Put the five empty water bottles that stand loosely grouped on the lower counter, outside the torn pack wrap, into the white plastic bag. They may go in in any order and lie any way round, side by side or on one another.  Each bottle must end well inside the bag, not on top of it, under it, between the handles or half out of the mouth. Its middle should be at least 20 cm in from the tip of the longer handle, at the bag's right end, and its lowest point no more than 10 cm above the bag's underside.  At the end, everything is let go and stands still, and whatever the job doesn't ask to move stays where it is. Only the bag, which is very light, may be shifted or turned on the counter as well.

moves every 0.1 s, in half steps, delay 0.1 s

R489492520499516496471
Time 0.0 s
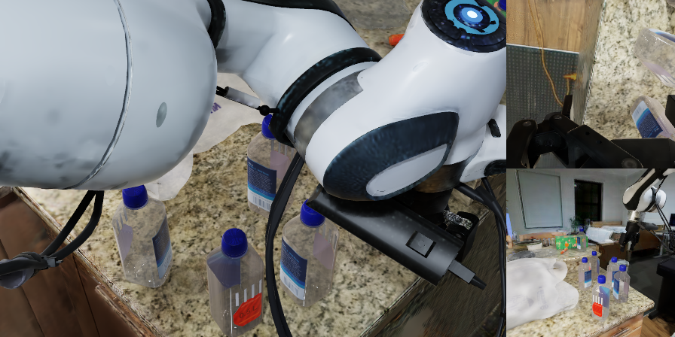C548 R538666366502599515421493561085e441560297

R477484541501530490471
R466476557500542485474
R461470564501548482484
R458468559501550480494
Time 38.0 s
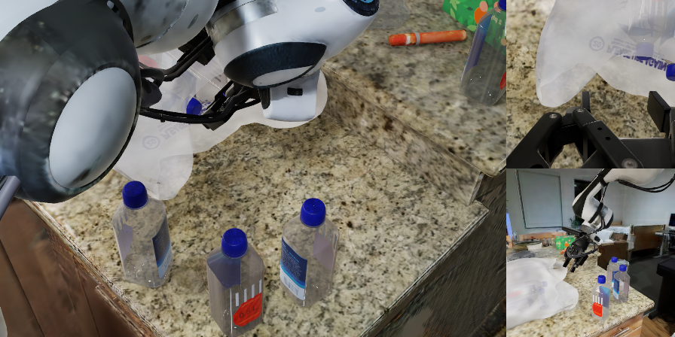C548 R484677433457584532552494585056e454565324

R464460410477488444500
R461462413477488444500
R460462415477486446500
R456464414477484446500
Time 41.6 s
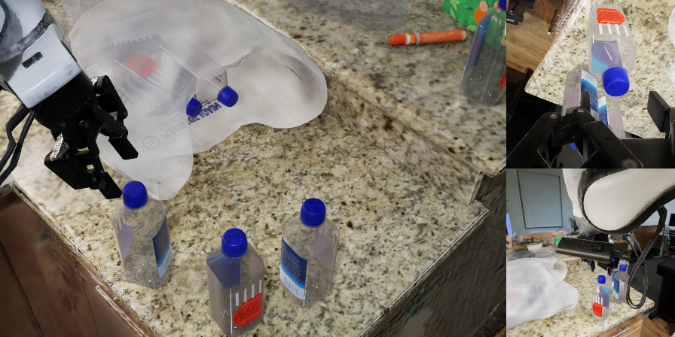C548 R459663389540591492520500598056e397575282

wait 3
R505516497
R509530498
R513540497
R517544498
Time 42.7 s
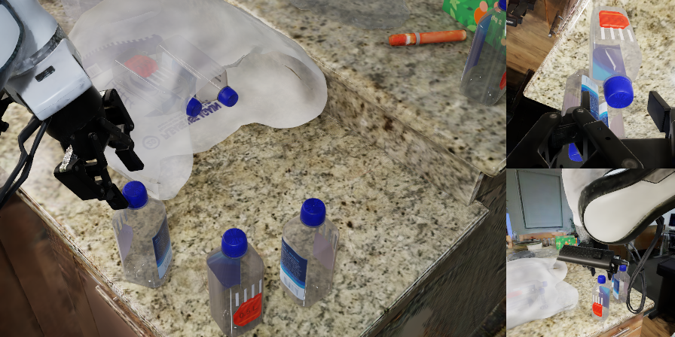C548 R460668389539592490520502598056e398573285

R512528501505502497500
R512526501505502497500
R510522501507502498500
R510516501507502498500
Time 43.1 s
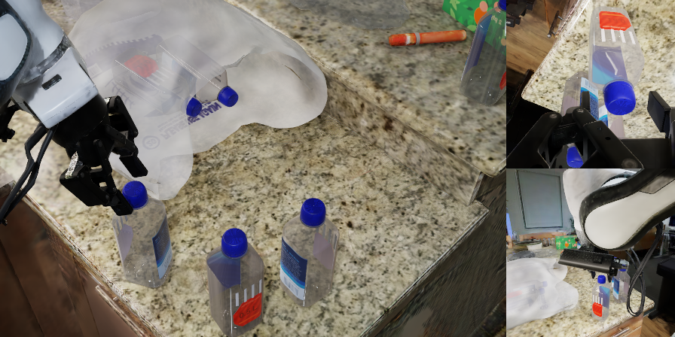C548 R461671389539592490519502598056e398573286

R508512502507502498500
R506510502505502497500
R506508502505502497500
R506508502505502497500
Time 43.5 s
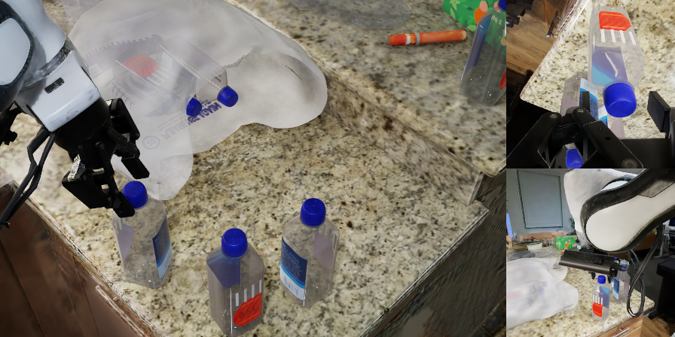C548 R461672389539592491519502598056e398573287

R506508500505502497500
R504506499
hold
hold
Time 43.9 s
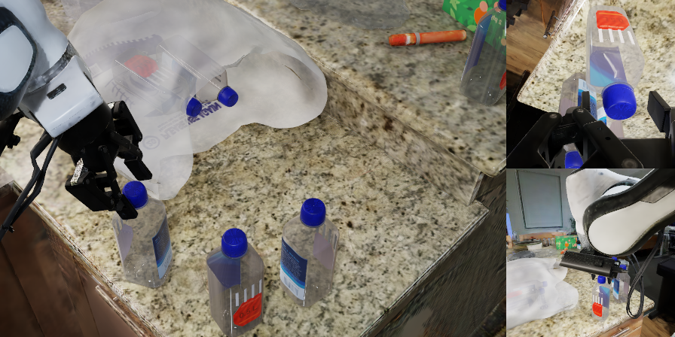C548 R462673389540592492520500598056e398573287

hold
hold
hold
hold
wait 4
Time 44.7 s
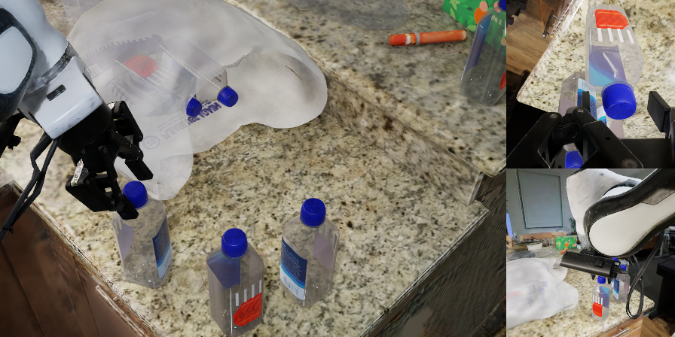C548 R462673389540591493520499598056e398573286

hold
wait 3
R499500498500502500460
R499500498500502500460
R499500498500502500460
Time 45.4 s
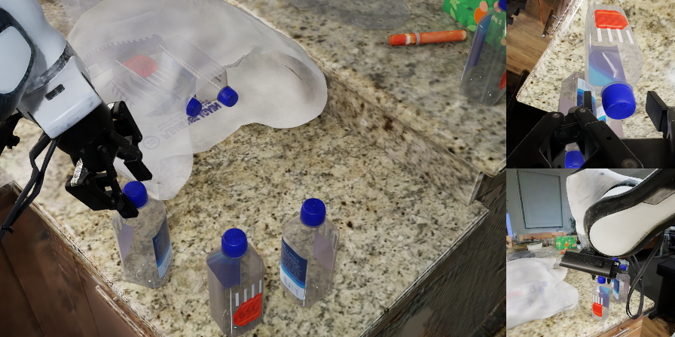C548 R462673389540591493520499598048e398573286

R499500498500500500460
R499500498500500500467
R499500498500500500469
R501500498499500502469
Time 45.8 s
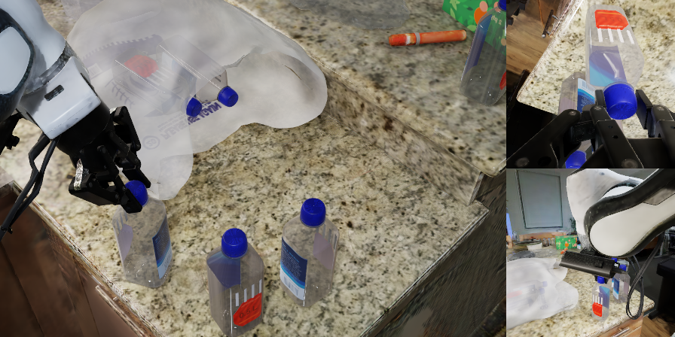C548 R462673389540591493520499598031e398573286

R500500500499500502469
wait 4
R526490511500502506490
R551478519503502513490
R573470529504502518490
R588468542505500520490
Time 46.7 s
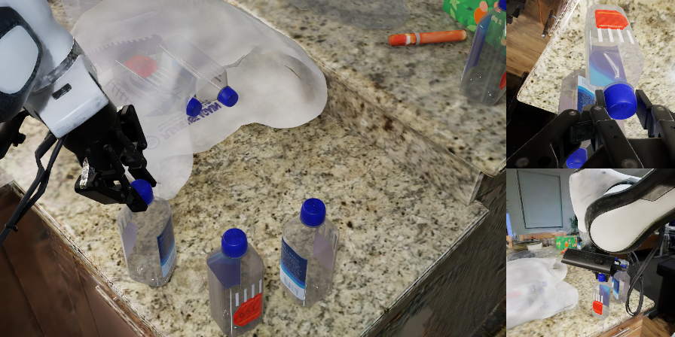C548 R465671389538592493522498598031e399572287

R592474553507498522490
R593478557507498522490
R593488562508496525490
R594496566508496525490
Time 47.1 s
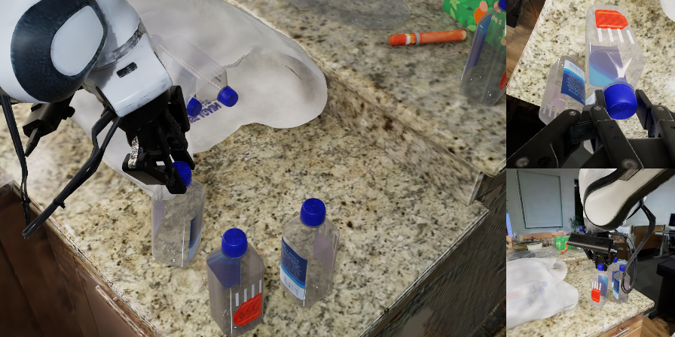C548 R478667392529596496524497597031e405568294

R594500566510496525490
R593506572511496528490
R591510578513496530490
R588512581512498532490
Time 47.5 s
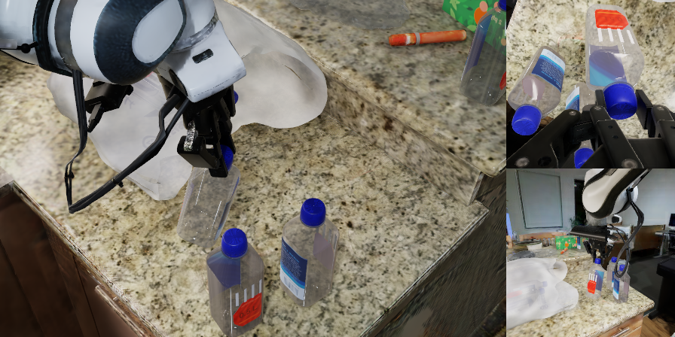C548 R490666398518598500525496597031e417563302

R584516590515498537490
R578518597519498540490
R564516589517498538490
R558520594518498542490
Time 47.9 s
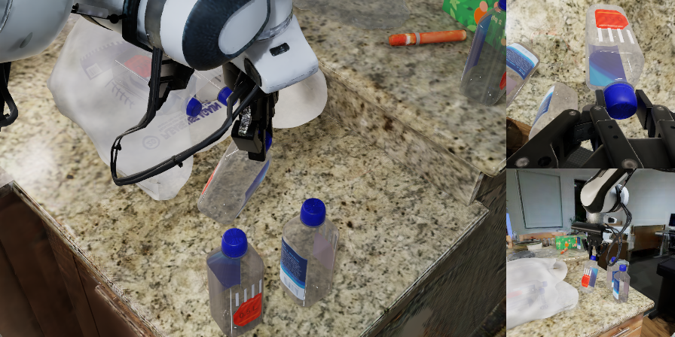C548 R502668407504600506527493596031e433561311

R550522594519498544490
R538516578515496537490
R530518574515496537490
R520518567515496537490
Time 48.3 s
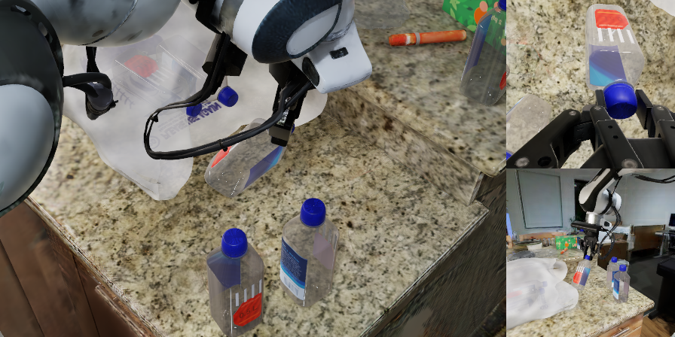C548 R509671417487598513528491596031e449562319

R514516564515496537490
R512510551511496528490
R511510544510496523490
R506508541511496521490
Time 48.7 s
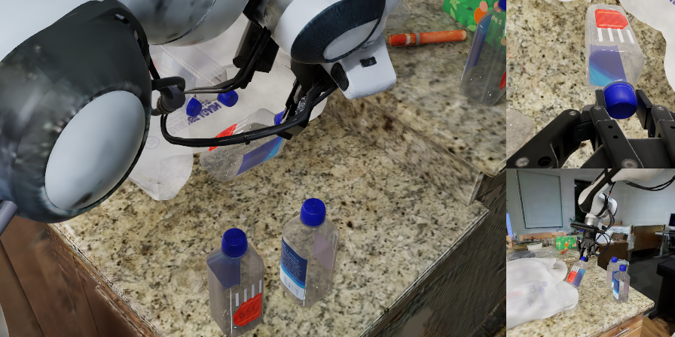C548 R510674423473595517529491595031e459565324

R503506538509498521490
R504504534509498521490
R504504532510498519490
R504504532510498519490
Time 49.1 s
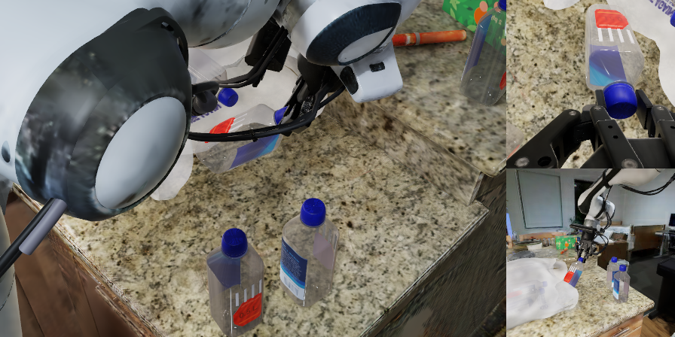C548 R510676427466592519529491595031e464568326

R505506530510498519490
R506502526509498515490
R507500520507498512490
R506496516506498508490
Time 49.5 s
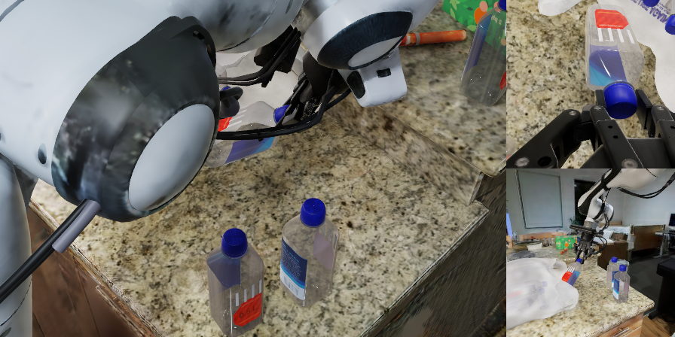C548 R510677429461590521529490595031e468570328

R505494514506498508490
R503492513507500506490
R503492511505500505490
R504494509505500505490
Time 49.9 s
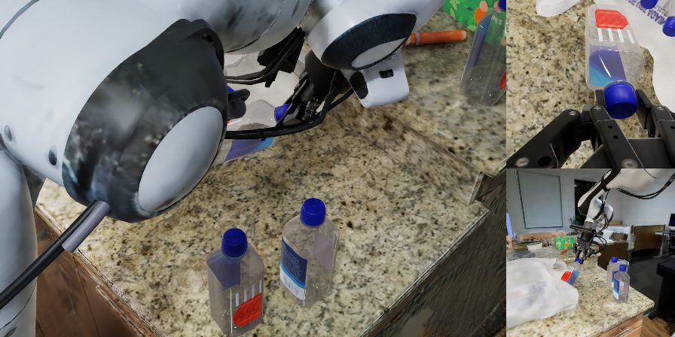C548 R510677430459589522529490595031e469570328

R504498507
R503500505
hold
hold
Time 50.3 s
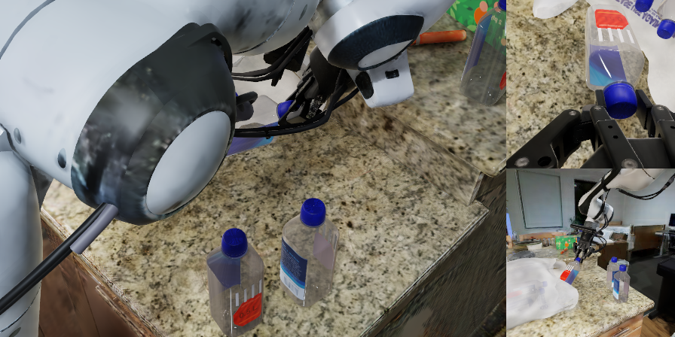C548 R511677431458587523529489595031e470571329

hold
hold
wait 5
R499514510503498513490
R500530523507496529490
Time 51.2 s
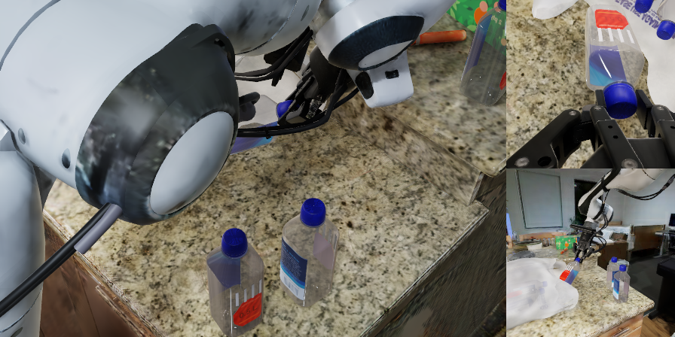C548 R511677431457587523529489595031e471572329

R500548533512494542490
R506566541514494551490
R503576544515492554490
R499578545515492554490
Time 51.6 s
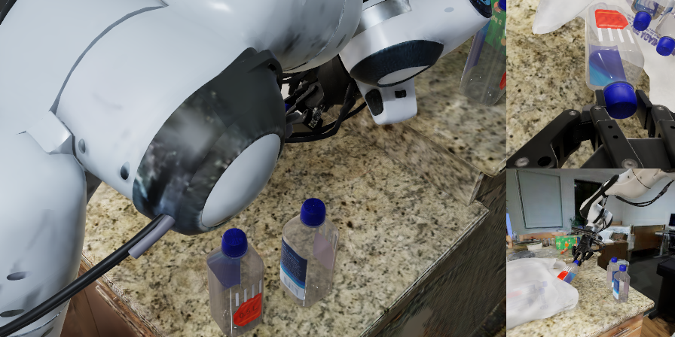C548 R509681433441577525528490595031e480578332

R481576549517492554490
R466574549517492554490
R447562546515494545490
R433552542514496535490
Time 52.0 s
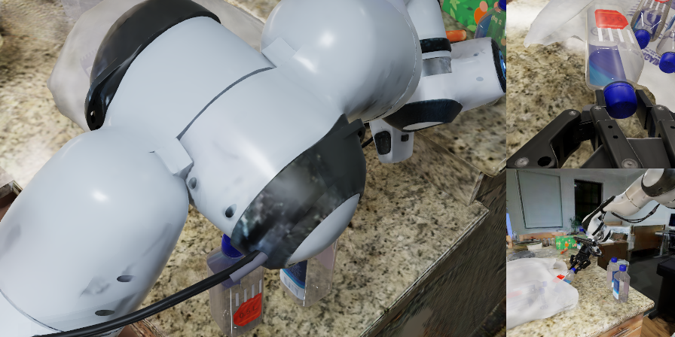C548 R505692438422556528527490596031e494592337

R435536535510498523490
R428524531509500515490
R423520527506502510490
R427522520505504505490
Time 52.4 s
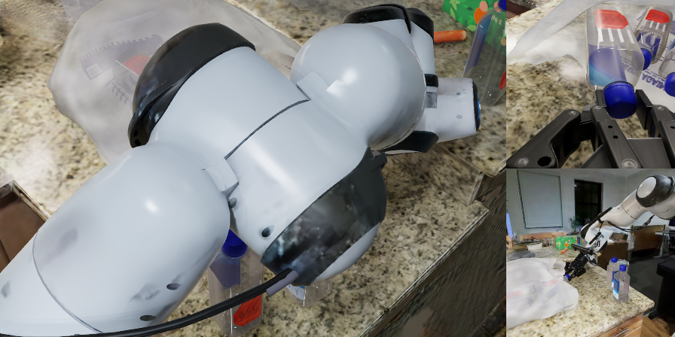C548 R495697443414542530527488595031e499600340

R418530520504506499490
R412536520503506497490
R419534516502506494490
R416532519500508492490
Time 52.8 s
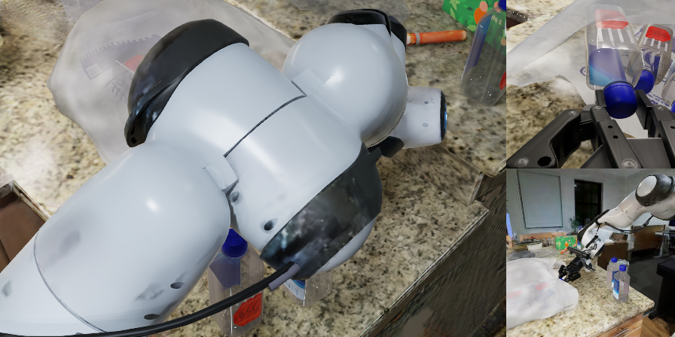C548 R484698448413537533529485594031e498600341

R420528521500508492490
R425524518499508489490
R447522507497506489490
R457520505497506489490
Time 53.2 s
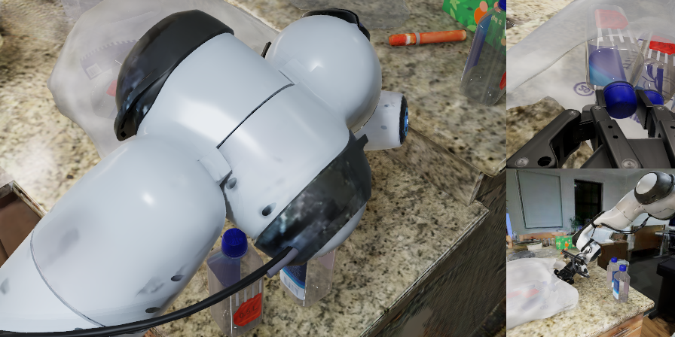C548 R472700453414535536532482593031e496599343

R467518506497506487490
R469516506497506489490
R469518506495506488490
R472518505495504488490
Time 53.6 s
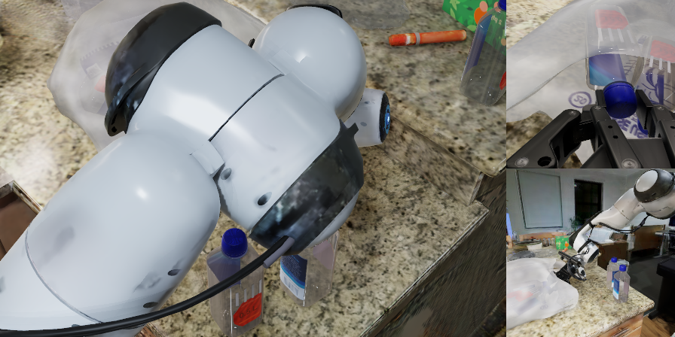C548 R468700456415535538534481592031e494598344

R475518502495504488490
R477518500495504488490
R479518501495504488490
R480518499495504488490
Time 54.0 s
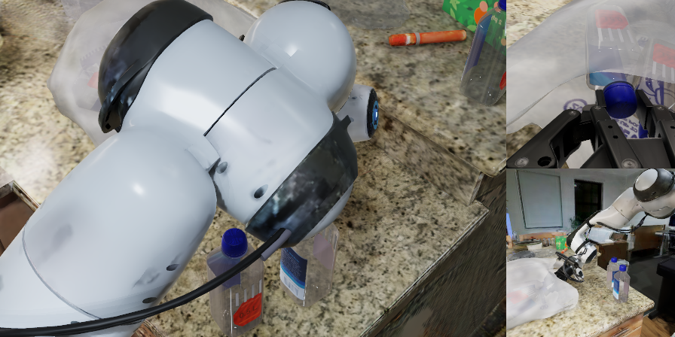C548 R465700458415536539534481592031e493598345

R484518498495504488490
R487518493495504488490
R492518490496504491490
R495516488496502491490
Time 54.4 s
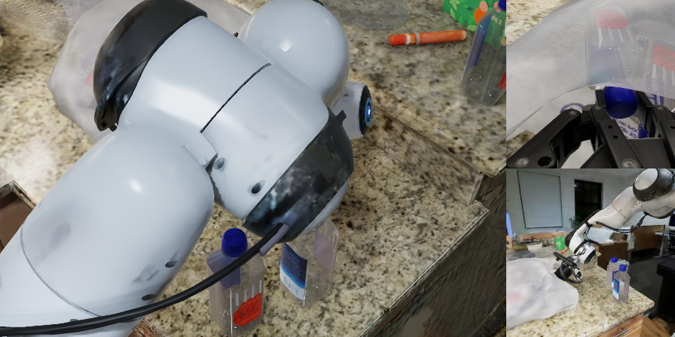C548 R463700459416537540535480592031e492597346

R495516488494502490490
R495516488494502490490
R495514488496502493490
R494510490495502495490
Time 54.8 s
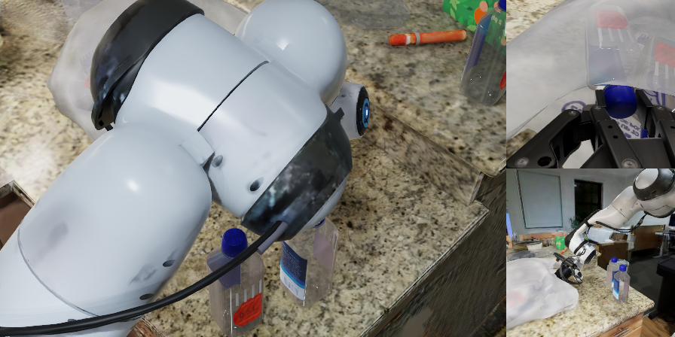C548 R463701459417539540535480591031e492597346

R498506493
R501504496
hold
R504500501
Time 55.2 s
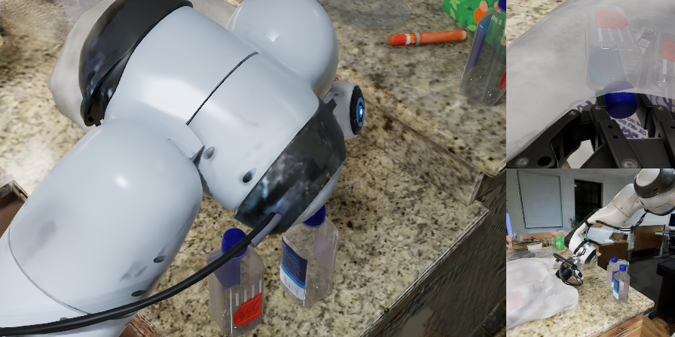C548 R462702457418541540535481592031e490595346

hold
hold
hold
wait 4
R499500504502498501525
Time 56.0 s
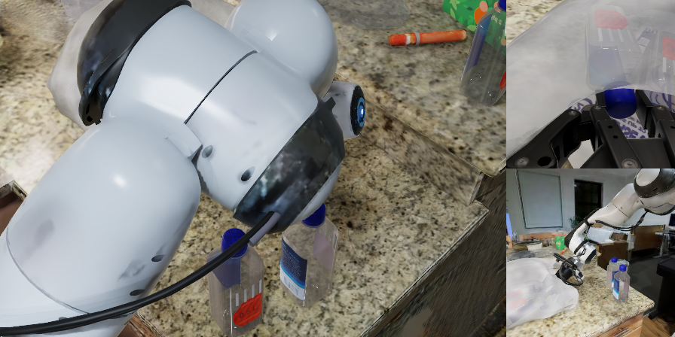C548 R462702457419542540536481592031e490595346

R499500504502498501525
R499500504502498501525
R501500502502498501517
R501500502502500501508
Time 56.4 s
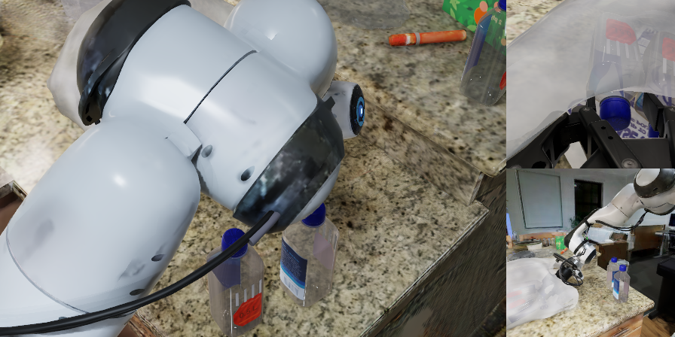C548 R462702457419542540535481592052e490595346

hold
hold
hold
hold
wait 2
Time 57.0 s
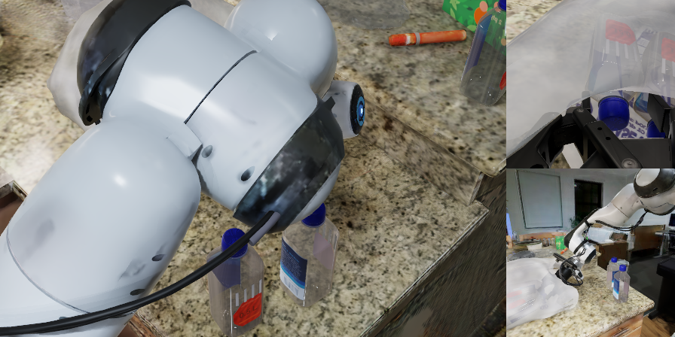C548 R462702458419542540535480592056e490595346

hold
R527490491496500499500
R555480481495502495500
R578472471492502492500
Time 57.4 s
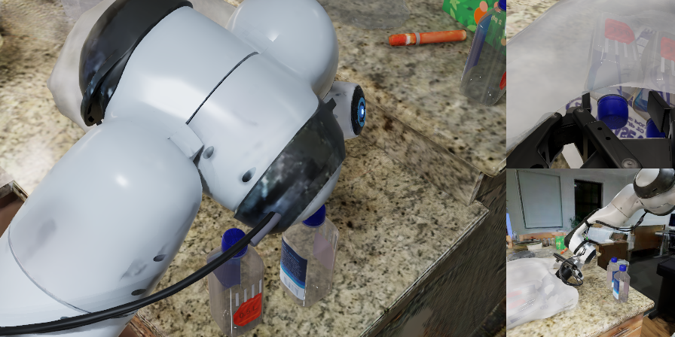C548 R463702458419541541536480591056e490595346

R571474467492502492500
R570468452485502488500
R566464445479504484500
R569460435474506481500
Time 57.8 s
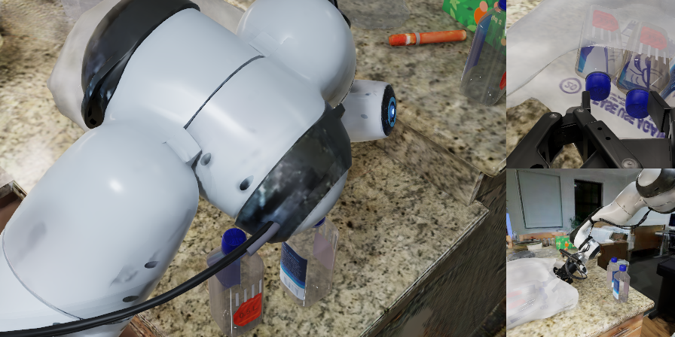C548 R475699455421544543538479590056e491593343

R551464441477504484500
R554454421469508475500
R558446404463514468500
R563434386456518462500
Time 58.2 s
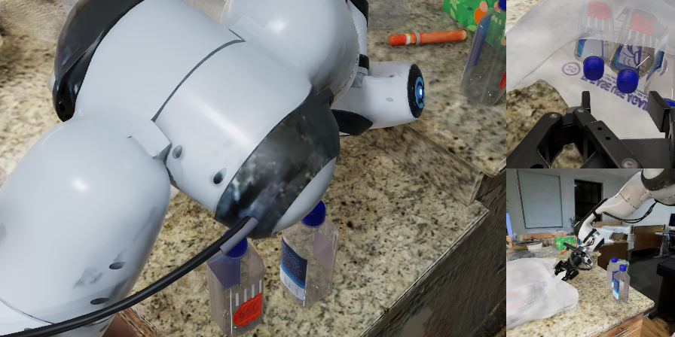C548 R485694450426553542540484590056e486586339

R563424376453522457500
R557424370454524455500
R551428367454528453500
R544442373456528455500
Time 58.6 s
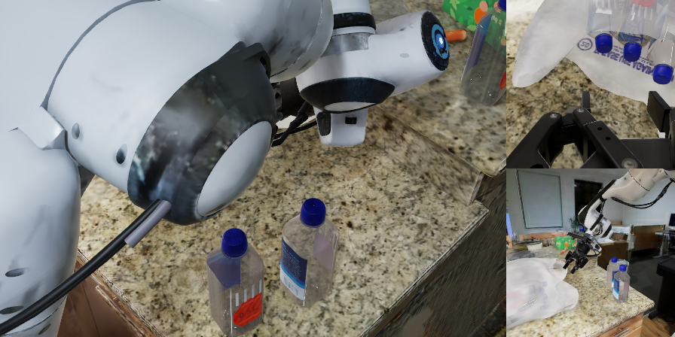C548 R496683438440571537545493589056e474574331

R540452378459528458500
R532464395466524464500
R531470398468526465500
R533472399470526465500
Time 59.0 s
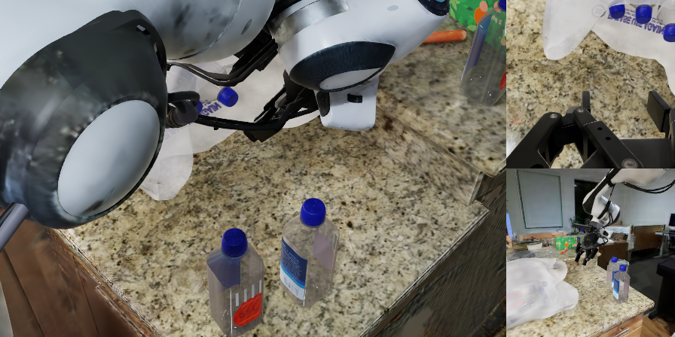C548 R502674423456585529554499584056e460565323

R529476404471526468500
R530474400473526468500
R531472397473528468500
R531474398473526468500
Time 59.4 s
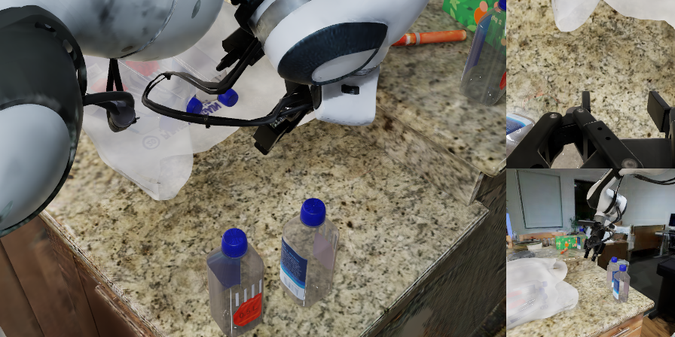C548 R506670412469592522562503578056e450562318

R532476395473528468500
R530478392475528469500
R530480394477526469500
R522486417482520475500
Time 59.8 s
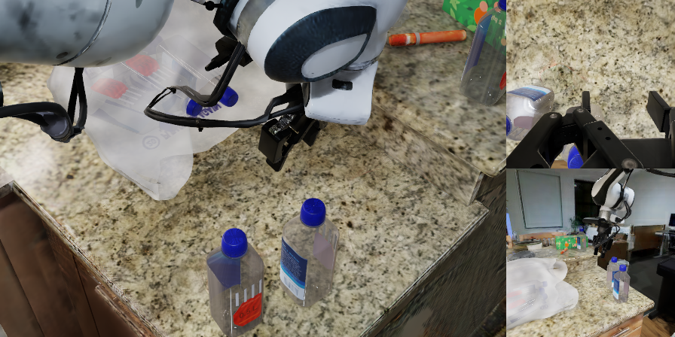C548 R511666400481597513571504571056e441561313

R520490425483518477500
R517494434485518479500
R519496437486516482500
R519498443488514482500
